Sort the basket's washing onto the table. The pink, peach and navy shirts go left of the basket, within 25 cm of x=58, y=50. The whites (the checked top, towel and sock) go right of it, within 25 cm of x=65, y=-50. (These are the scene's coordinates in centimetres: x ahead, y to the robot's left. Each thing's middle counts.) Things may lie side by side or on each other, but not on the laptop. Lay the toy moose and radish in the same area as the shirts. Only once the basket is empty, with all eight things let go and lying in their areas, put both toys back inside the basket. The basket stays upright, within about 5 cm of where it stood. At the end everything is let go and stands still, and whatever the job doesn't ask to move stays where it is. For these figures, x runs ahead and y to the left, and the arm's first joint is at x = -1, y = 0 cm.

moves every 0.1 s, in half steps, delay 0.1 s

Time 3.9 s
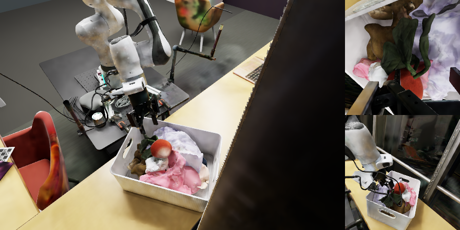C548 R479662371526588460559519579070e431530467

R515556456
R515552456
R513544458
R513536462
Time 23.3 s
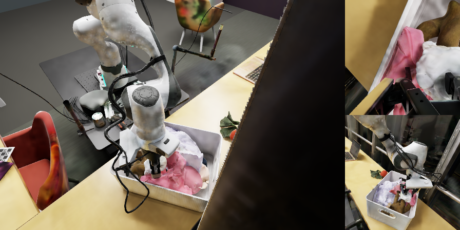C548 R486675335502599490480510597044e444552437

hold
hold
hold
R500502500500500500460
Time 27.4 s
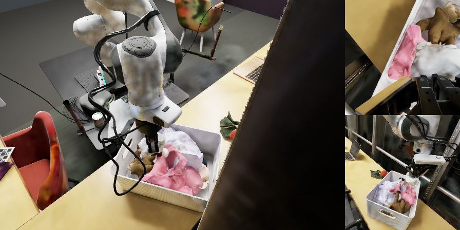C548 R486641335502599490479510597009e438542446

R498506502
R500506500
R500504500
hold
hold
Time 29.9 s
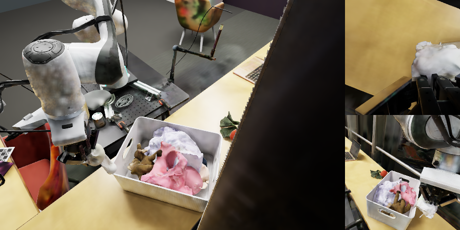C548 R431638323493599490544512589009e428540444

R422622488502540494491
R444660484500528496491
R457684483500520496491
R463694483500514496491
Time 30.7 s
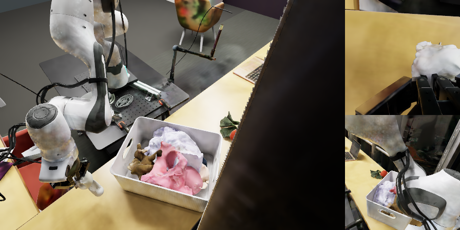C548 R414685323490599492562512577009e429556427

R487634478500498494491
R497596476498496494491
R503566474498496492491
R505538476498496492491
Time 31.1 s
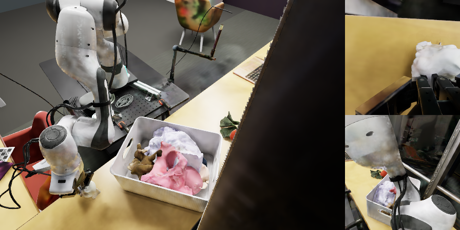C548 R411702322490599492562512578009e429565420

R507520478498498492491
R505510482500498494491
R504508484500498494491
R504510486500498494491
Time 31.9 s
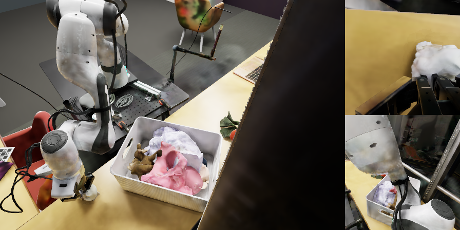C548 R412704320492599491562512578009e428568418

R500506496
R502506500
R502504504
R502504506
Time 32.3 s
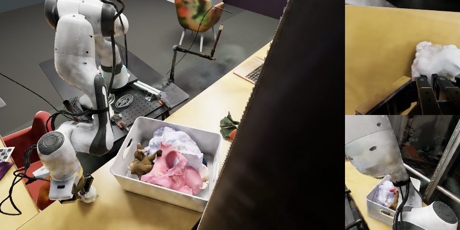C548 R412704319493599491561511578009e427569418

R502504506
R502504506
R502504506
R502504506
R502504506
R502502506502500500540
R502500506502500500540
R502498504502500500540
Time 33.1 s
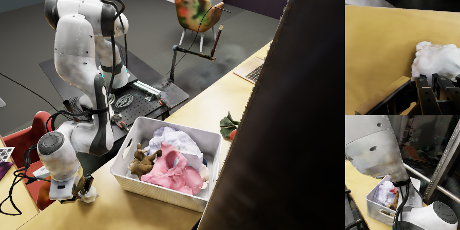C548 R412705320494600492561510578020e427569418

R500490498500500500540
R498476492498500500540
R496466490498500500540
R498438490496502500539
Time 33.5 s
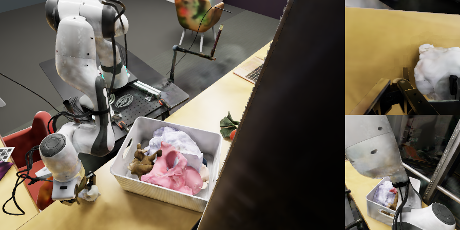C548 R412706321494600493561509579060e427569418

R496412494496502500529
R504370502498504500519
R512334512498506500509
R535312531498516498500
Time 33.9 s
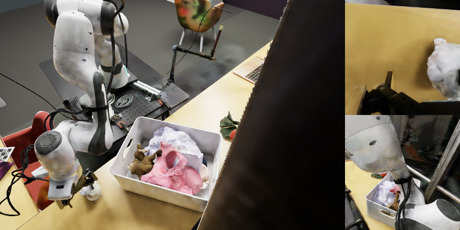C548 R413697318495600493562509578089e427564421

R554306552496526496500
R578322574496540492500
R591340589496550488500
R609374599498562484500
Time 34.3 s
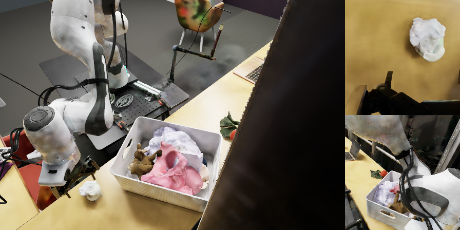C548 R425673321500600491572506569089e429552431

R621400602501572480500
R635426600503580476500
R645442594503586472500
R651452585505588470500
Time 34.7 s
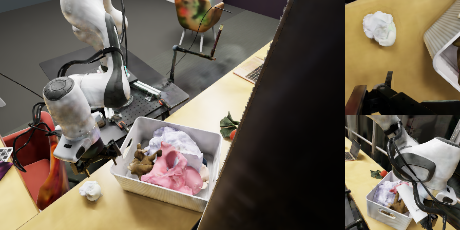C548 R447662332508599492592496540089e432543442

R654454573507590468500
R656456557507590468500
R659456545509590468500
R657456533509582472500
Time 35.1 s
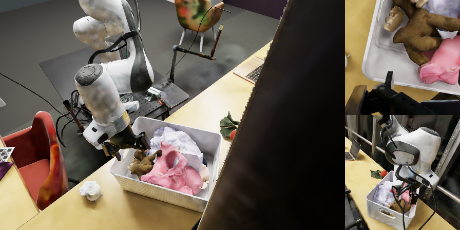C548 R470659340518598492598482504089e436540448

R653458523511574474500
R632460510507558482500
R612464497504544486500
R572474488500530494500
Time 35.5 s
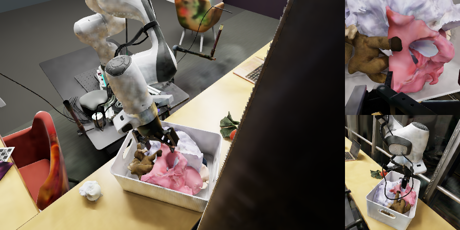C548 R496654345528596491591471470089e441540451

R542484485498520496500
R514490484498514500500
R502492486498512500500
R496490488498510500500
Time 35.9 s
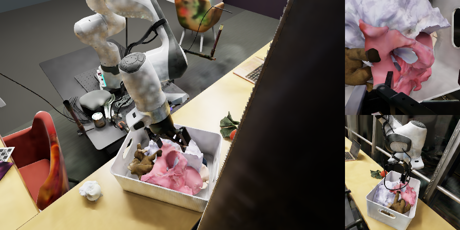C548 R502653344528595490589470465089e443541450

R496488490498508500500
R494486490498508500500
R494486492498508500500
R494488492498508500500
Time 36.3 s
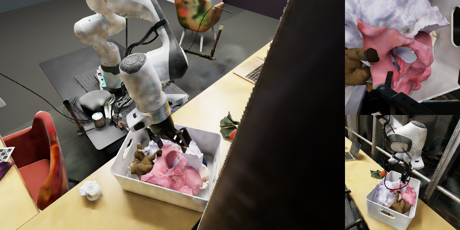C548 R502653344529595490588470464089e443541450

R494492496
R496494500
R498496502
R498496504
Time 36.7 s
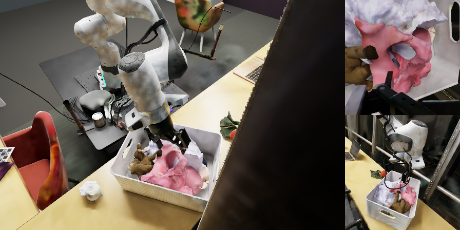C548 R502652342529595488587469461089e443541450

R498498506
R496498506
R496498506
R494500506
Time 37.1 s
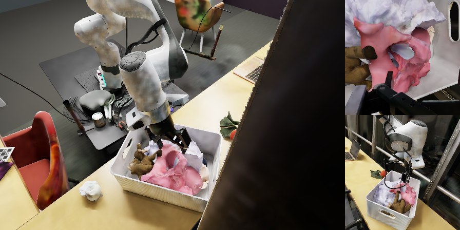C548 R502652342528595488587469461089e443541450

R494500506
R496500504
R498498504
hold
hold
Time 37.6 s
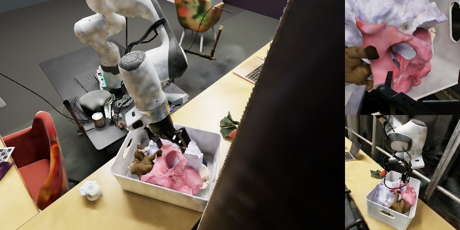C548 R502652343528595488587469462089e443541451

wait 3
R502506498
R504512498
R510534494
R518554491
R528582485
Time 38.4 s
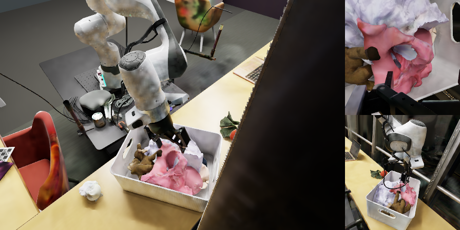C548 R502653344528595488587470462089e444542450

R537602479
R539608475
R539604469
R535586465
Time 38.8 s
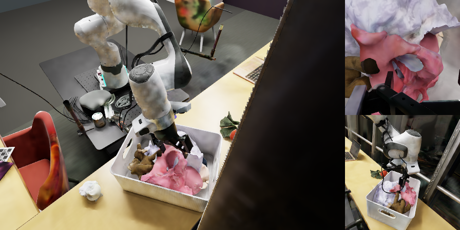C548 R505664344526596488587471461089e448545448

R533572463
R529558465498498494500
R527548467498498494500
R523538473500498494500
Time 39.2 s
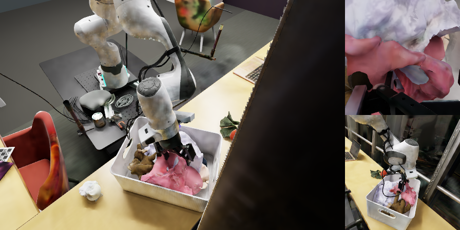C548 R508674343525596487587472460089e452551444

R519530475500496494500
R515522476500496492500
R513516476500496492500
R513514478500496494500
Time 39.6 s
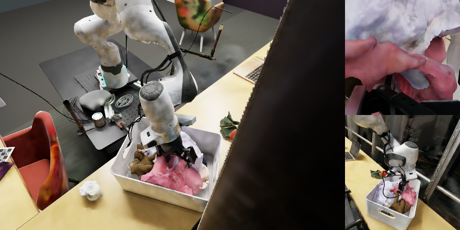C548 R509676342525596487587472460089e453553442

R513514478500496494500
R513514480500496494500
R510514484
R506512488
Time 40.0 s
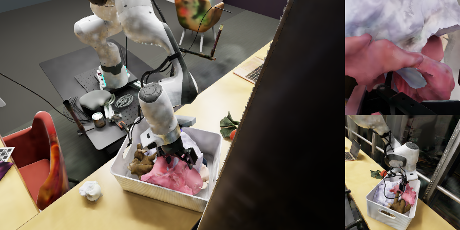C548 R510677340527595487587470461089e453554441

R504506494
R504500498
R502496502
R502496506
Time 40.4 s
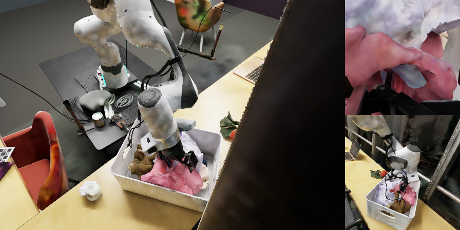C548 R510678339528595487587469462089e454556440

R498496506
R498498506
R498498506
R498496506
R498496504
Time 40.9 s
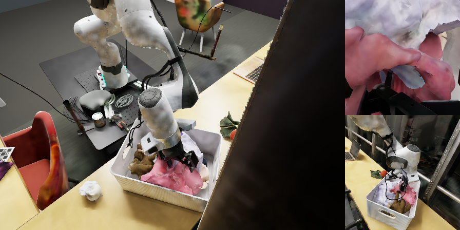C548 R511678339528595488587469462089e454556440

R498496504
R498496504
R496496504
R498496504
R496496504
R496496504
R496498504
R496500504
R496500504
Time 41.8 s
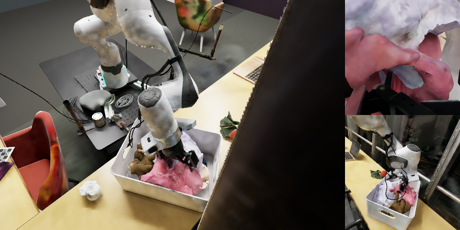C548 R511678339528595488587469462089e453556440

R496502502
R498500502
hold
hold
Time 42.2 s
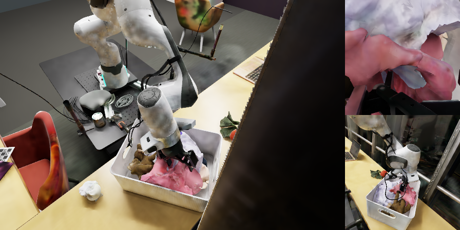C548 R510678340528595488587469462089e453555440

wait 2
R502500498500500500460
R502500500500500500460
R502500500500500500460
R502500500500500500460
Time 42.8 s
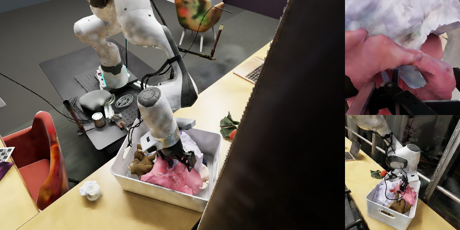C548 R510678340528595488587469462066e453555440

R500502500500500500460
R500502500500500500460
R500502500500500500460
hold
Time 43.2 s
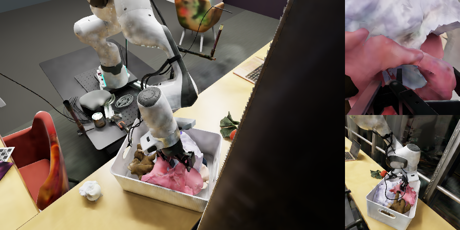C548 R510678340528595488587469462065e453554441

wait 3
R500500500
R500496498
R502476498
R500456498
R500414500
R500378500
R498348502
R496334502
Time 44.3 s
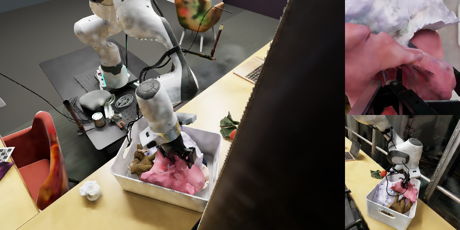C548 R511665339529595488587468462065e450550444

R494332504
R494334502
R494350500
R494366498500504504490
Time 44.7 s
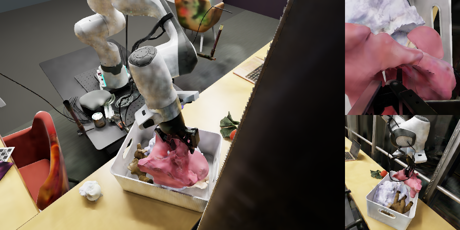C548 R511641340531595489587467463065e445542450

R494404496500504506490
R494436494500504506490
R496470492500504506490
R496488488498504506490
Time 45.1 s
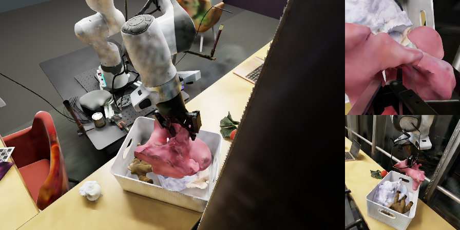C548 R511628341531594489587467462065e441539454

R496496488498504506490
R496496488498502508490
R496496488498502506490
R496496488498504506490
R498496488498504506490
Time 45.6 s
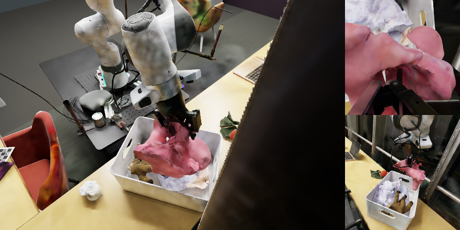C548 R510628341530595488587468462065e441538454

R500496490
R502498492
R502502494
R500506494
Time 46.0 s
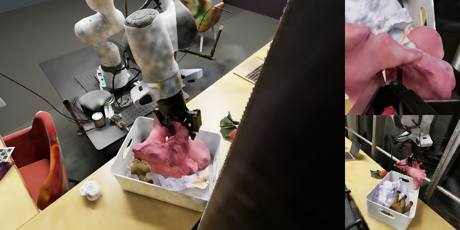C548 R510627340528595487587469461065e441539454

R500506496
R500504498
hold
hold
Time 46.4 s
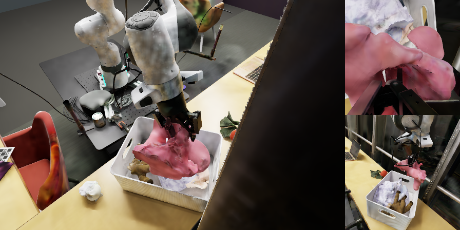C548 R510628339527595487587470461065e442539453

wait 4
R504498506
R510498510
R531494529500496498490
R553492548500494498490
R584488579500490498490
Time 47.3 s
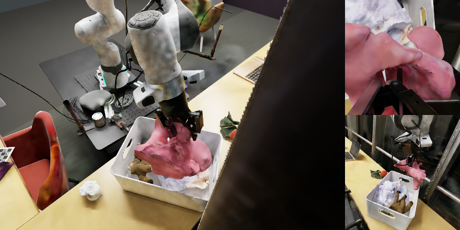C548 R512628341528595488587470462064e443539454

R607482601500486500490
R622478620500484500490
R628476628500482498490
R626476630500480498490
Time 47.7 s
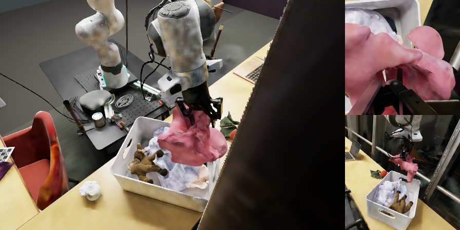C548 R532626356528596490590470469064e446539458

R622476626500480498490
R622476622500480498490
R624476620500480498490
R626480620500480498490
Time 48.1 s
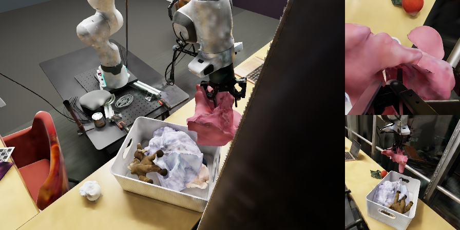C548 R549624373529595493593470478064e449538462

R628484618500480500490
R633494614500482500490
R635502610500482500490
R633522602500482500490
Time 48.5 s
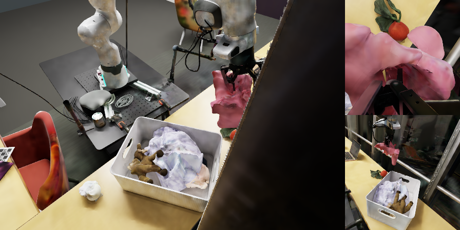C548 R571620395531595497594469489064e455541466

R631538596498482500490
R623570586498482500490
R616594580498484498490
R612618571498486498490
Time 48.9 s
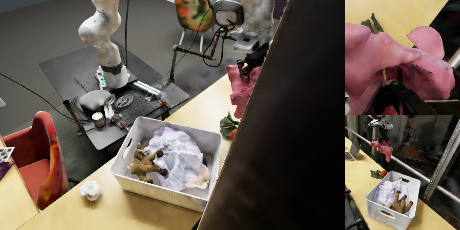C548 R588628411530595501595470498064e464547468

R610630565498488496490
R610636565498490494490
R612636565498490494490
R612634565498492494490
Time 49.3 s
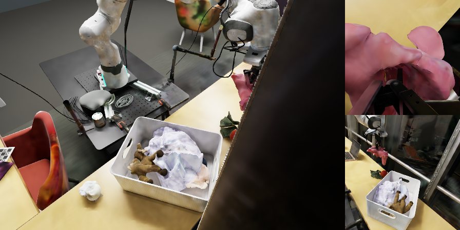C548 R601648423529596502595471505064e475558468

R612630563498496492490
R600622553498498492490
R589618543498500492490
R569622524500500492490
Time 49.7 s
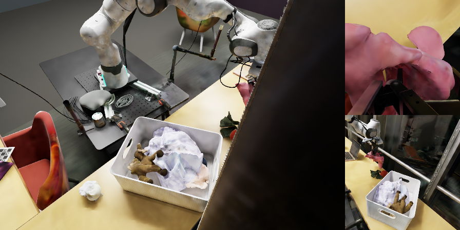C548 R612668434529596503595471508064e484573469

R554628510500502492490
R540640497500502492490
R532650493500502492490
R528636493500502492490
